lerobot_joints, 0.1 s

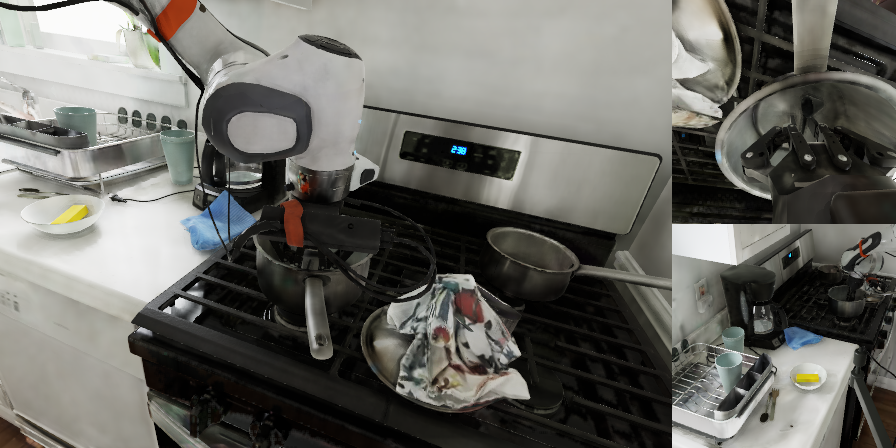R joints -15 20 -18 -113 22 136 -72, 546 -314 66, 15 9 -99, -43 90 1, 29. Camera 134 -545 408, 80 38 -46, 47 -87 11
{"j1.pos": -14.9, "j2.pos": 20.3, "j3.pos": -18.4, "j4.pos": -112.8, "j5.pos": 21.9, "j6.pos": 135.9, "j7.pos": -72.2, "grip.pos": 32}

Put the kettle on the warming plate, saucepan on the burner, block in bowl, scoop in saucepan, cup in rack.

{"j1.pos": -15.3, "j2.pos": 20.3, "j3.pos": -18.1, "j4.pos": -112.9, "j5.pos": 21.9, "j6.pos": 136.3, "j7.pos": -72.7, "grip.pos": 32}
